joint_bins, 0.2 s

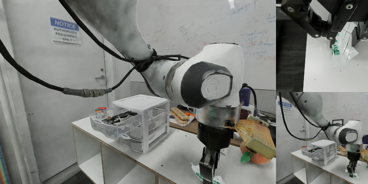R joints -18 46 -8 -86 8 132 -119, 651 -291 12, 1 0 -100, 100 -1 1, 32. Camera 306 -336 318, 75 64 -19, 64 -77 -4

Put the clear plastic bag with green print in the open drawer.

129 120 127 127 127 121 129 1
